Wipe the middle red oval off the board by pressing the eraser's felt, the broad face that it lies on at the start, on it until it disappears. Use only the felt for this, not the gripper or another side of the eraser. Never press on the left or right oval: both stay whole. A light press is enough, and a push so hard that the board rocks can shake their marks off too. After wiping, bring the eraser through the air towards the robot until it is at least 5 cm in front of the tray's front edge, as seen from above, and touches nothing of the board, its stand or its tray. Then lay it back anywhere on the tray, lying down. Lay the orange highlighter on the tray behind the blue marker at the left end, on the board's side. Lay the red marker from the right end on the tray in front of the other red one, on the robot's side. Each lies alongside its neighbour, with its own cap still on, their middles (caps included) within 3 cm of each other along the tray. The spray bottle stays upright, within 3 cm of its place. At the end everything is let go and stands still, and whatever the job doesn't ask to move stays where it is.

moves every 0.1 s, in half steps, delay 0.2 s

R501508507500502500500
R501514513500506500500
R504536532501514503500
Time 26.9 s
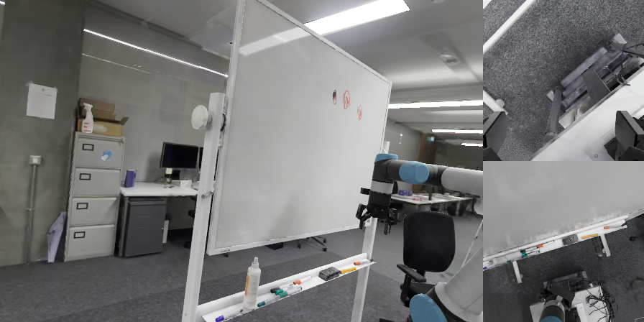C503 R640569503500600500600500494085

R508558549500522504500
R511588576501534507492
R516614598503544508492
R519636616502552510487
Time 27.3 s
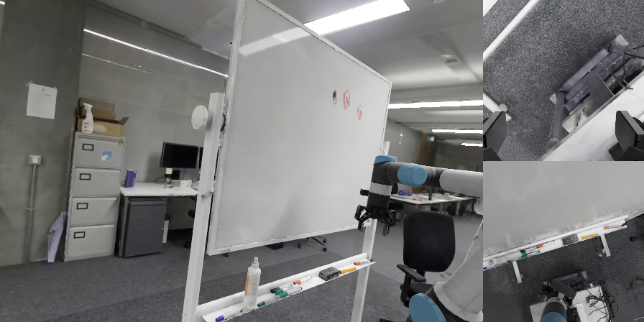C503 R640573507499600501599501488085

R520652628504558510487
R523660636504560510489
R524666640504562510490
R523668642504564512490
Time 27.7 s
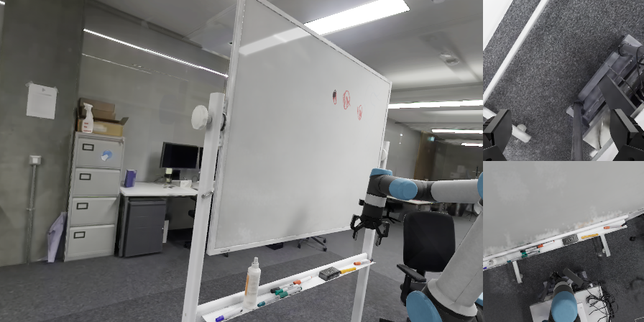C503 R642589522495600504594506467073

R523668642504564512491
R513664646504562512490
R505658649504558510490
R484640652502548510494
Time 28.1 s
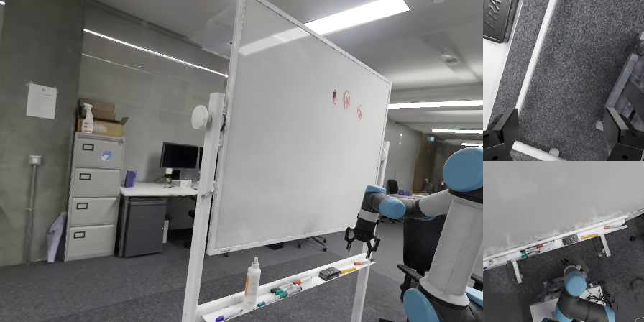C503 R644610542491599508580512441063

R466622653501538507495
R453594639500526504500
R444572624501516503500
R447550595499510502500
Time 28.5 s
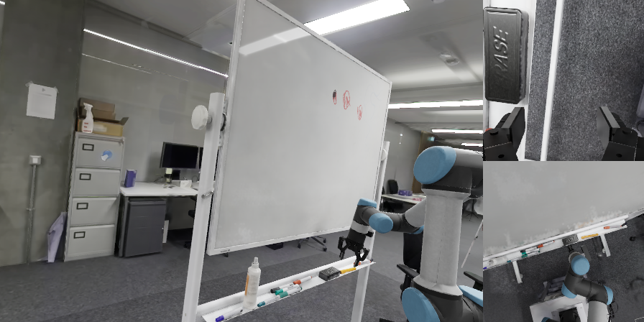C503 R642623558490599511569515429057

R455536572
R468522545
R480514526
R488508512
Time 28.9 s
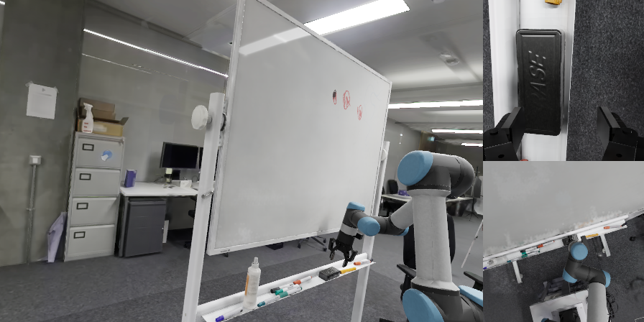C503 R636629570489599511566516426058

R494506504
R497506501
R499504497
R499504497
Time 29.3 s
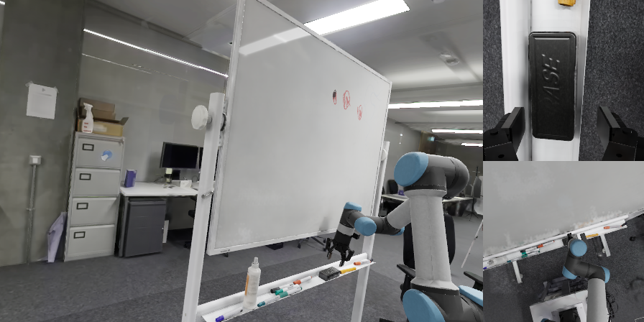C503 R635630571489599511566516426058

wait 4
R501508503
R500516506
R498536516497500497500
R494556526
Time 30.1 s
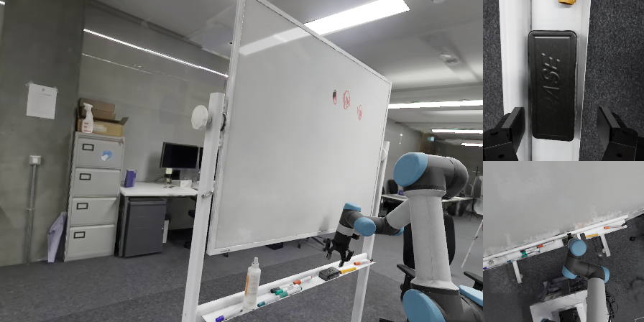C503 R635631571490599511566515426058

R492560529495500496500
R493562527
R493556523
R495552517
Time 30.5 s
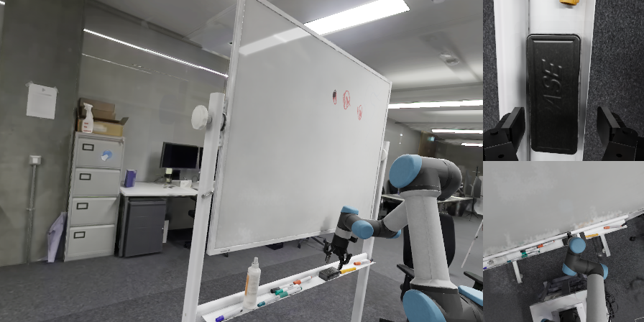C503 R634638574491599509566512426058

R496544514
R496538509
R497526507
R498516506
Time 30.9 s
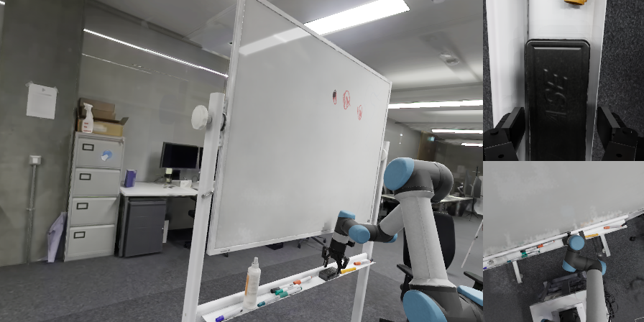C503 R634643575491599508566512426058

R498508506503502499460
R498504504503502499460
R498502504501502498460
R499500502
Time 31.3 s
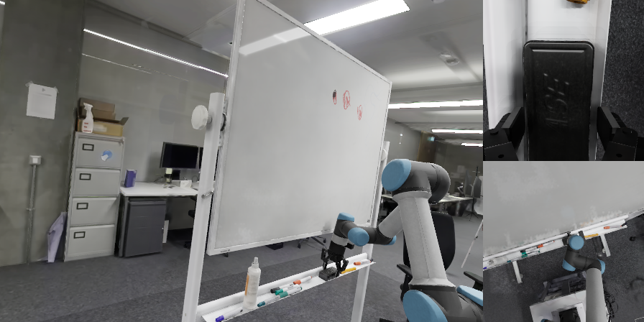C503 R633645576492599509566512426057

R500500500500500500460
R500498500500500500460
R501498498499500502460
R501498498500500500460
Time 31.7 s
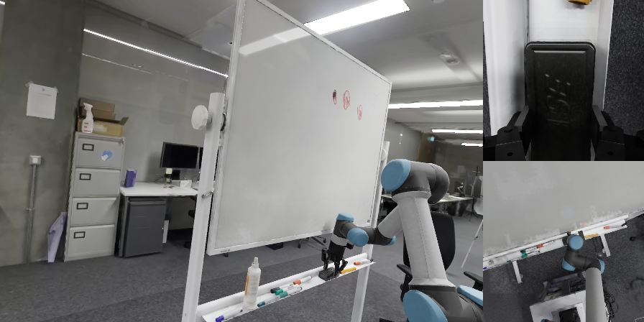C503 R633645576492599509565512425043

R503488499
R503478497
R512454488501500503490
R520432478505500504490
R542416452511500511490
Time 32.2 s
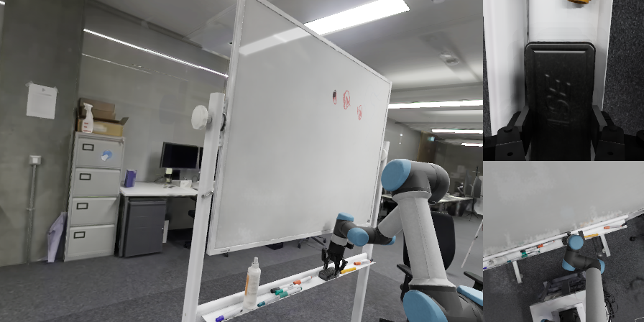C503 R634643575492599509565512425043

R561408428517500516490
R575386410526502522490
R581368400532504527490
R571338408541508532490
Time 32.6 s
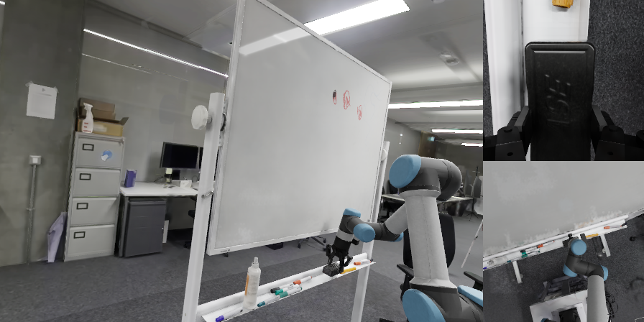C503 R640632568486598515564520426043

R557316422546512535490
R540298436550514536490
R528286449552516537490
R519278456554516538490
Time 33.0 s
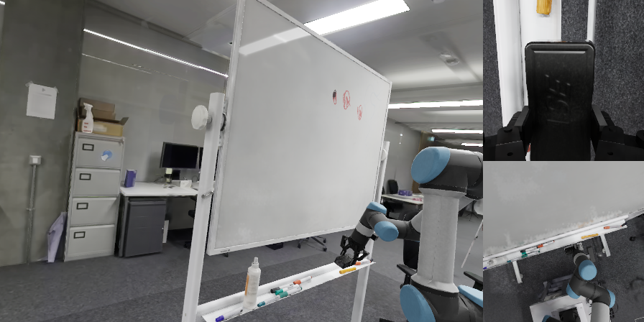C503 R646614559475592530558539429043

R512274462557516541490
R508270466558514542490
R502268468563512541490
R499268471565508542490
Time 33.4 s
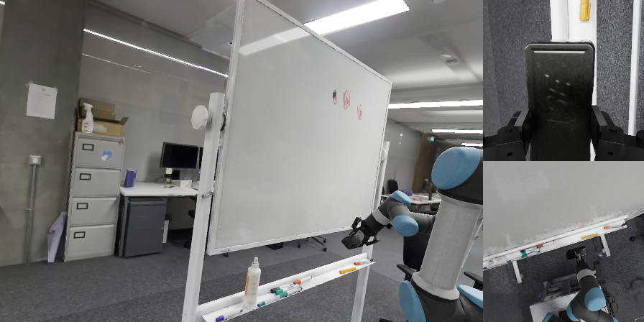C503 R648588555464578551545563437043

R496268472565508540490
R495268472567506541490
R495268472567506541490
R495268472567504541490
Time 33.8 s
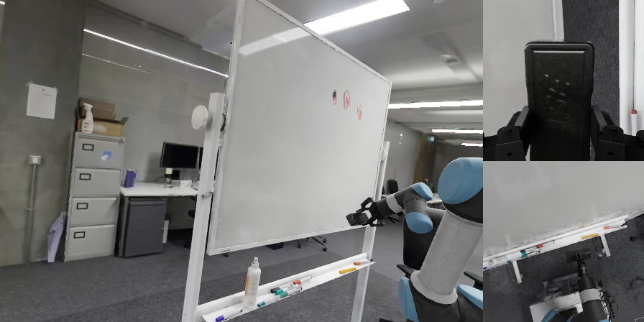C503 R648560552454554571530584455043

R493268471567504541490
R493268471567504541490
R493268469568504539490
R493270469568504539490
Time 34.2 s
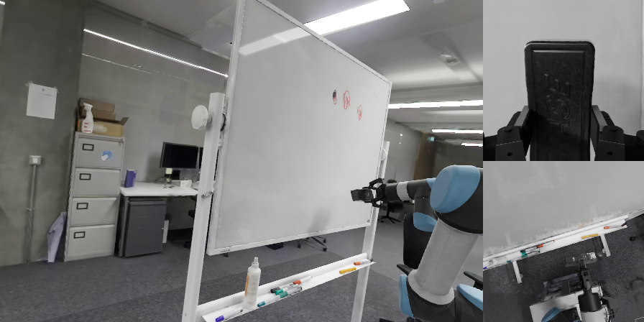C503 R647528549449519584510598484043

R493274469566504539490
R494298474561504536490
R495320476554502531490
R495360481542502524490
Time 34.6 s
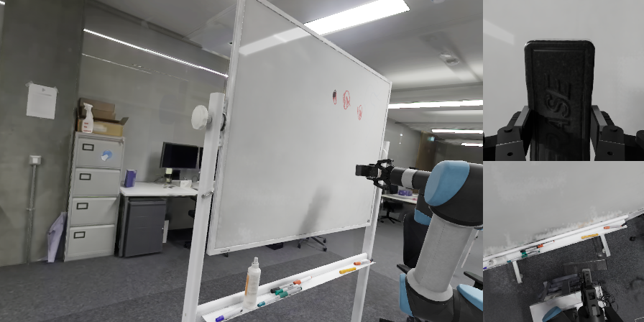C503 R647504546450492586496600508043

R496394483531500519490
R498432488521500513490
R499460493512500507490
R500478496507500503490
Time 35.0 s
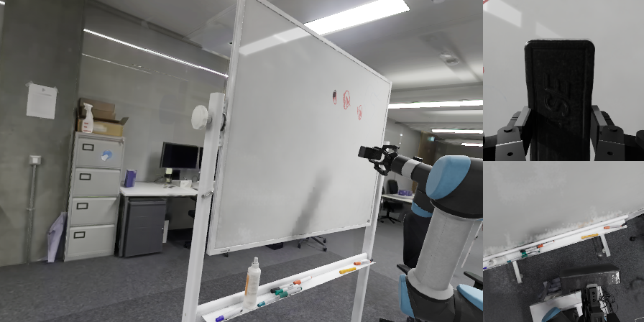C503 R646488544453473584487596524043

R499488497
R499494497
R498496499
hold
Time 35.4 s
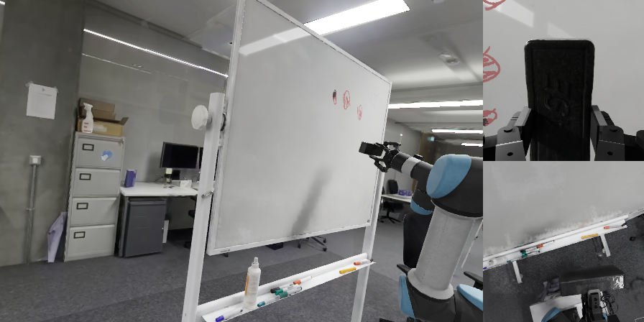C503 R646486544453470583485595526043

hold
hold
hold
hold
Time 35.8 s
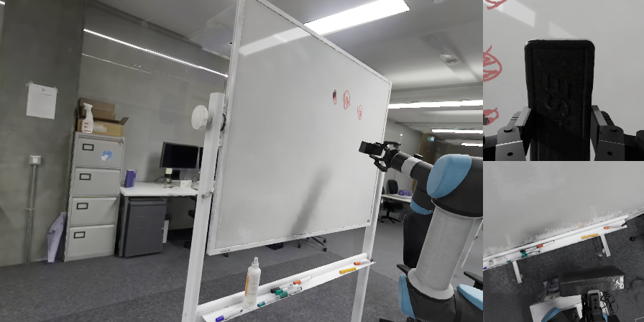C503 R646485544453469583485595527043

R500492504
R499482508498498499490
R494454519494496498490
R491430531493494497490
R484394548490490494490
R479364561486488492490
R476338572483484489490
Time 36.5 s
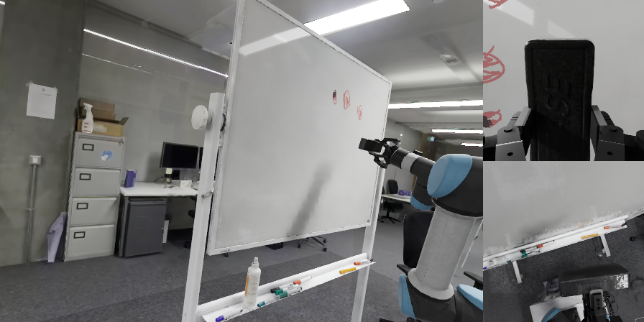C503 R645477547451472582486596524043

R473320580481484488490
R472310583481482488490
R469304585481482488490
R468316582481482488490
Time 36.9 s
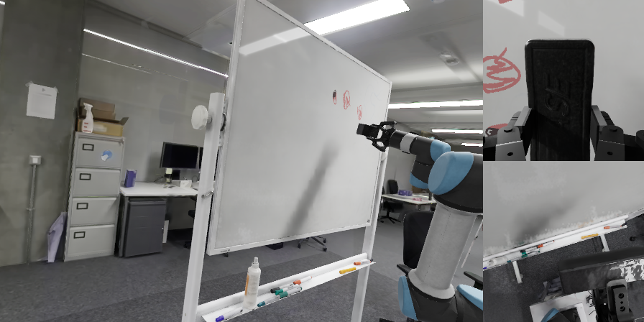C503 R642456557445480581489598517043

R467330579483484489490
R460364579486488492490
R455394577490490494490
R448424578493494495490
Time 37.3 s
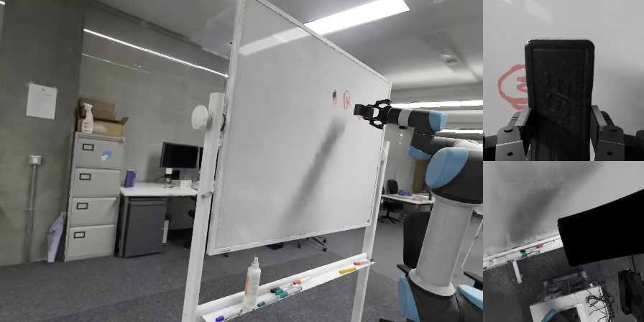C503 R638436567439488578493599509043

R442446577
R448464567
R455478557
R467488543
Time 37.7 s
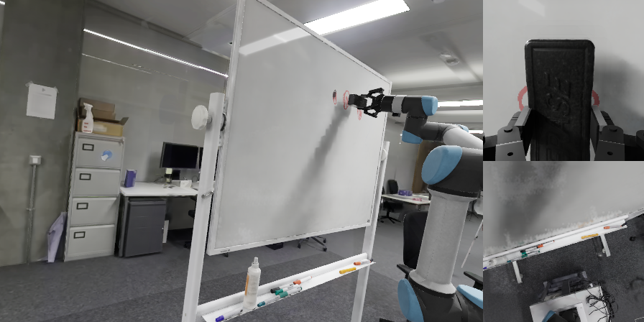C503 R632428576437491577494600507043

R476494531
R481498525
R485500520
R490500513
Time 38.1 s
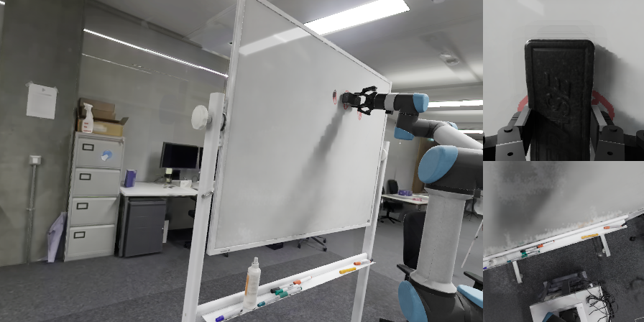C503 R629426580437491577495600507043

R494500508
R498502506
R498502504
hold
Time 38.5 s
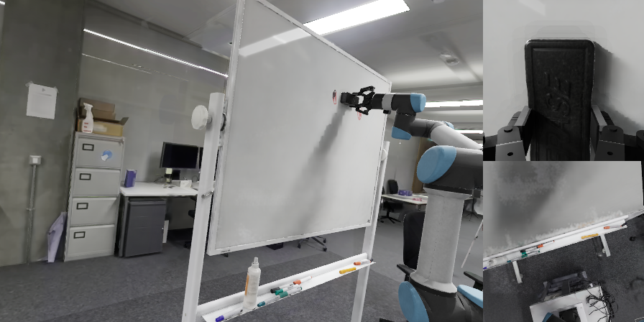C503 R627426581437491577495600507043

hold
R507502494
R512502486
R529506467
R545510445501500503490
R557532426503502503490
R565554412505502504490
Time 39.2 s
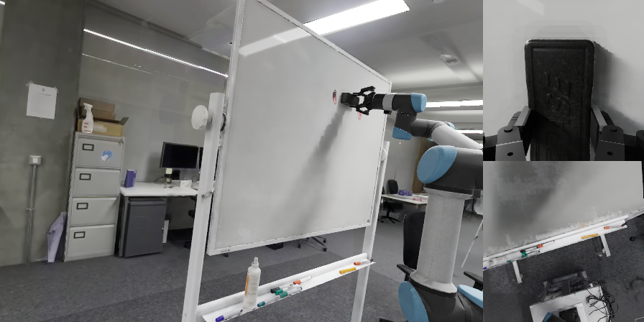C503 R629427579437491577495600507043

R563592407508504506490
R560624404511506509490
R556652402513508510490
R554670401515508511490
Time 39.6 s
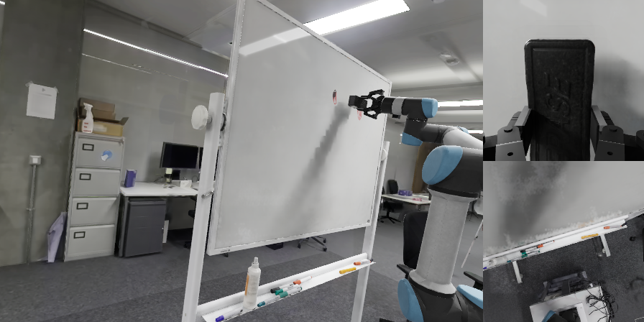C503 R637436568438487577492599510043

R552682401517508511490
R553688399517508511490
R552686401517508511490
R549684403515508511490
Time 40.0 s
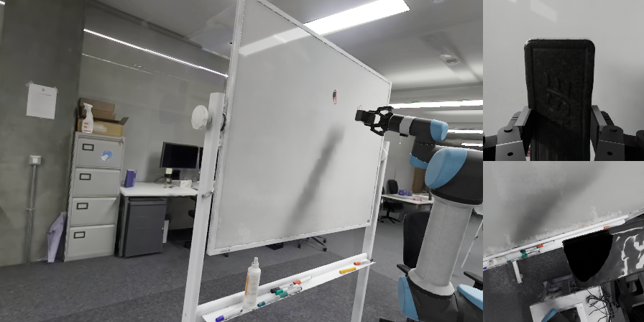C503 R644457557441479578488598517043

R543664412513508510490
R537646422511506509490
R529614441510506506490
R521586455507504505490
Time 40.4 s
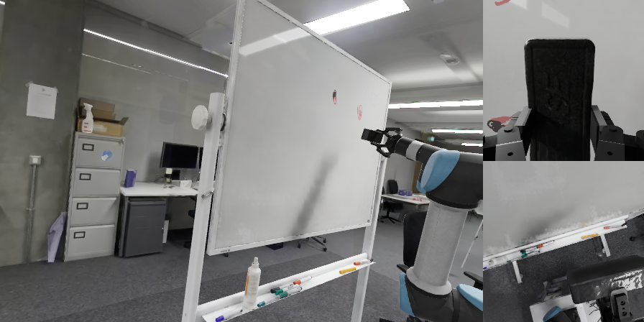C503 R649477547445472579484596523043

R512556470506502502490
R508534482
R505518489
R503510493
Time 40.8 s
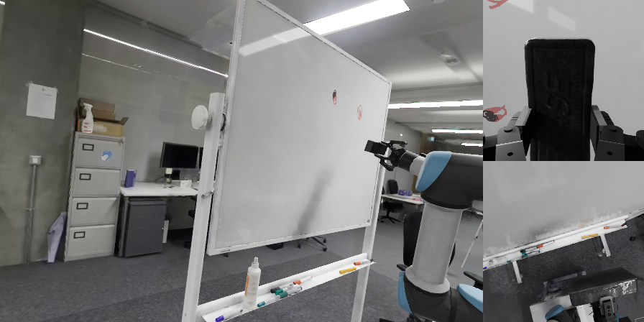C503 R651485543446469578483595525043

R502506496
R502504496
hold
hold
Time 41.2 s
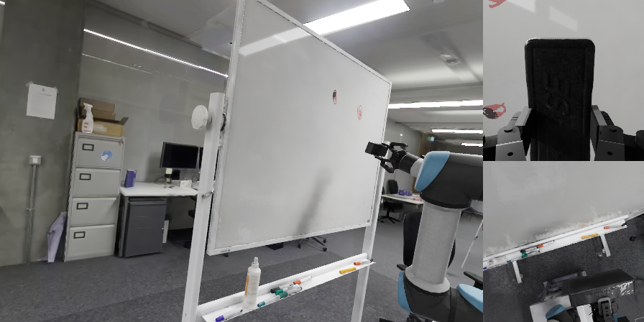C503 R652486542446469578483595526043

hold
hold
hold
hold
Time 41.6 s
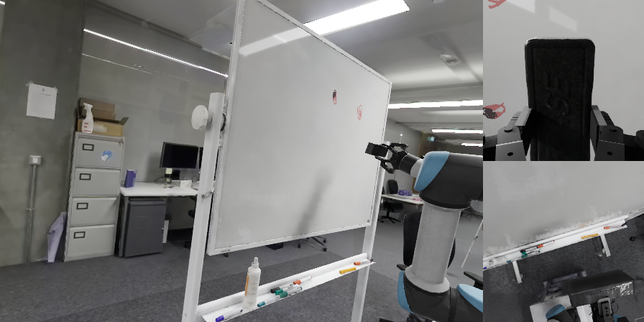C503 R652486542446469578483595526043

hold
R498510504496502498490
R497520507493502497490
R492548514484502491490
R485574520478502486490
R479616530465502479490
R471648538457504473490
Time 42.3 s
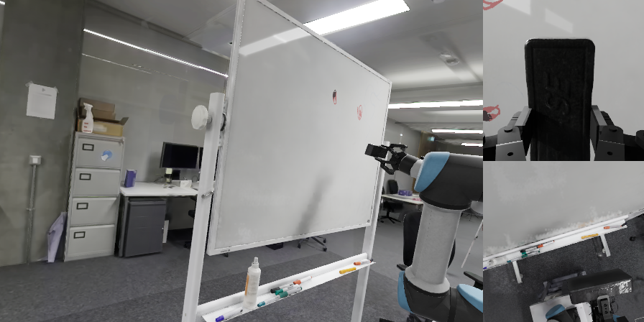C503 R651489543446473580485596522043

R466680544449504468490
R462700549441504465490
R459716550438504461490
R458724549436504460490
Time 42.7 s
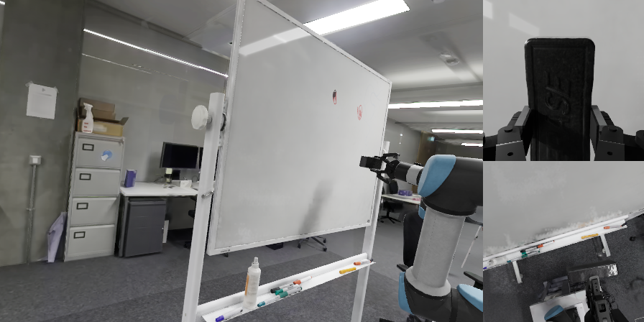C503 R648509549447498585497600501043

R458728549435502460490
R458730548435502458490
R464730544435500458490
R469730539435500458490
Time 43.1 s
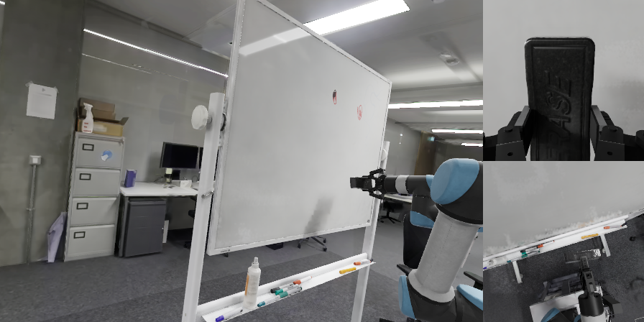C503 R644532555450524583511597478043

R475730533435498458490
R484728528438496457490
R491728522438492457490
R498726516440490457490
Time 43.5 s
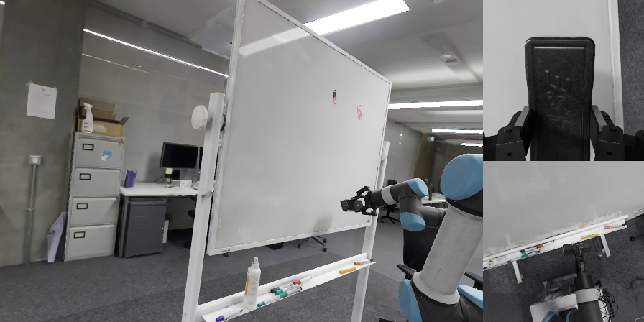C503 R641563560458557571528582451043

R507726509442486458490
R514724504443484459490
R518724499443482461490
R521722496445480462490
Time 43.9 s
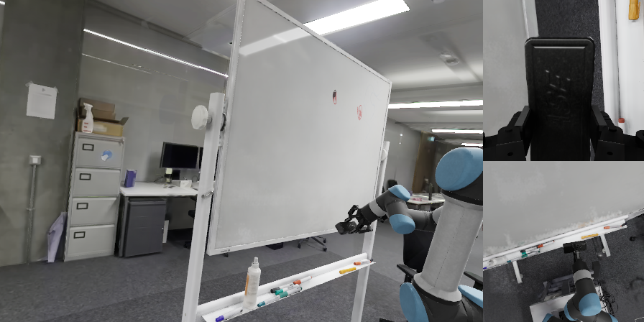C503 R642587562466577555542564436043

R516708502446482462490
R510696508449482466490
R485672531455486468490
R463652552460488470490
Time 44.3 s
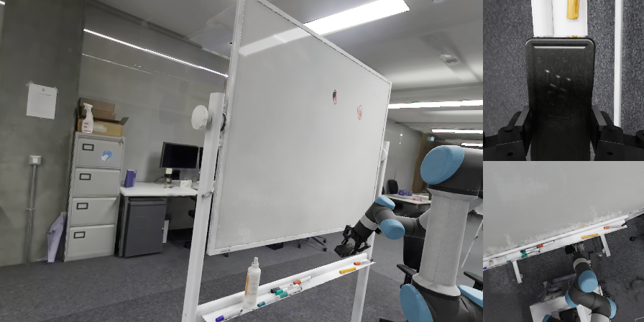C503 R644616562477593530556538426043

R445626570467492475490
R432606580472496478490
R438586571479498483490
R447570558484498487490
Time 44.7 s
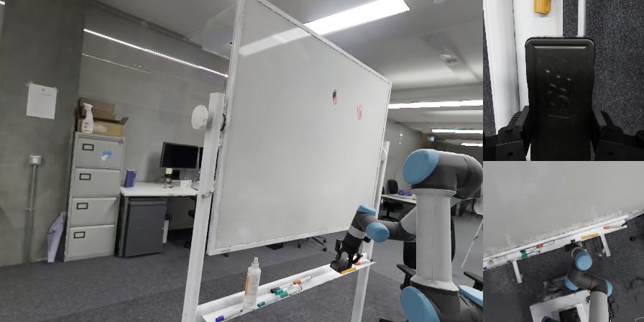C503 R640630568486598517562522424043

R461560542490498492490
R473554528493498495490
R482548518
R488544512
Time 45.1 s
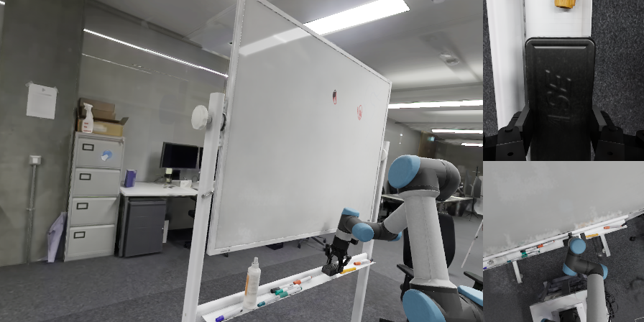C503 R635639574491599510563514424043

R492532510
R493520506
R494512504501500498515
R496506505501500498515
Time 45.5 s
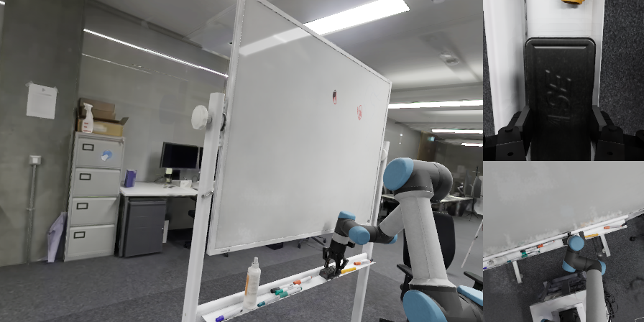C503 R634643575491599509563513424043

R496504505500500500515
R497502503500500500515
R497502503500500500512
hold
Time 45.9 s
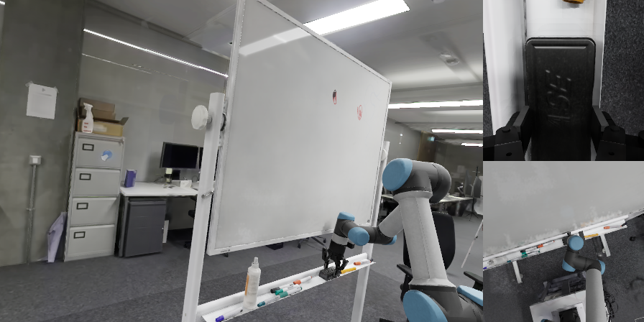C503 R633644576492599509563513424057

hold
hold
hold
hold
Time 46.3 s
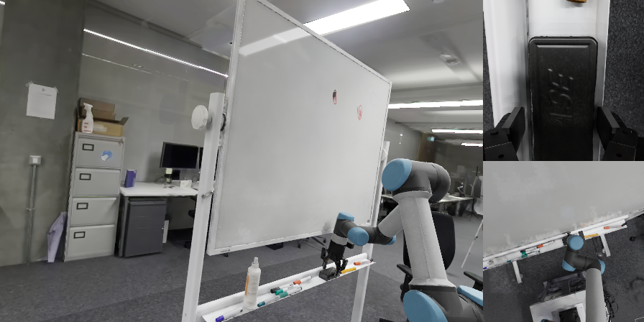C503 R633644576492599509563513424057

hold
R501490498
R503478497
R513460501
R523442503502502501500
R550442516502504501500
R573446528504506502500
R608454552504510502500
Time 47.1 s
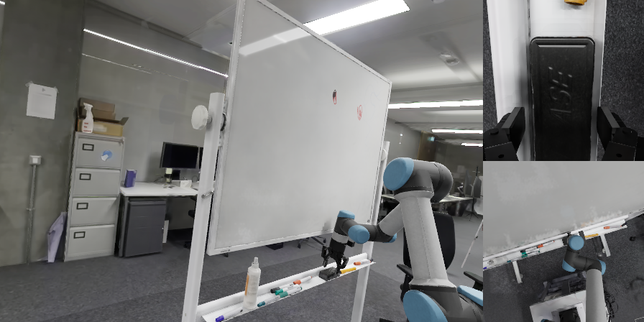C503 R634640576492599509563513423057

R636460570503512503500
R656468593503514503494
R668474611503514503494
R672482628502514501488
